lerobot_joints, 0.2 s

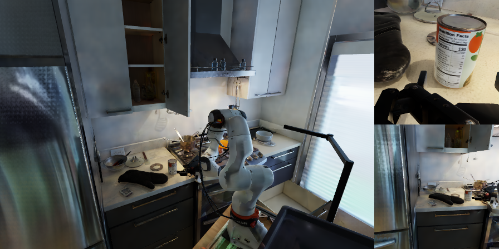R joints -40 34 12 -132 135 120 3, 598 -160 64, 94 19 -27, 21 -98 3, 88. Camera -274 707 870, 64 -70 -33, -74 -68 0
{"j1.pos": -40.1, "j2.pos": 33.9, "j3.pos": 11.8, "j4.pos": -132.1, "j5.pos": 135.2, "j6.pos": 119.7, "j7.pos": 2.6, "grip.pos": 100}

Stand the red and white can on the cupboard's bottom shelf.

{"j1.pos": -39.9, "j2.pos": 35.5, "j3.pos": 12.0, "j4.pos": -129.6, "j5.pos": 135.2, "j6.pos": 119.9, "j7.pos": 4.9, "grip.pos": 100}
